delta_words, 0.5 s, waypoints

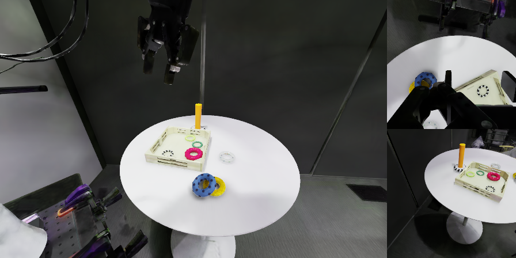R -77 45 320, -28 96 -5, -77 -20 61, 65. Camera 477, 0 48 88, 100 0 0

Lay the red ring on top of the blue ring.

R right 32 down 147 away 166 tipaway 2 tipright 10 close 17
